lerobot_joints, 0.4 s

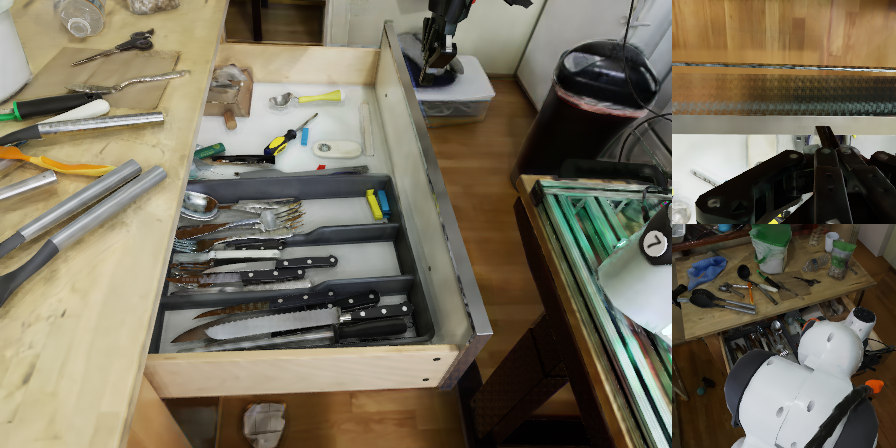R joints -36 -2 -12 -144 6 143 -58, 319 -336 234, 6 4 -100, -8 100 4, 0. Camera 496 359 630, -4 -66 -75, -100 -1 6
{"j1.pos": -36.4, "j2.pos": -1.8, "j3.pos": -11.5, "j4.pos": -144.0, "j5.pos": 6.2, "j6.pos": 142.8, "j7.pos": -57.9, "grip.pos": 0}

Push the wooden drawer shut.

{"j1.pos": -33.2, "j2.pos": 0.0, "j3.pos": -17.2, "j4.pos": -160.1, "j5.pos": 29.6, "j6.pos": 163.7, "j7.pos": -83.9, "grip.pos": 0}
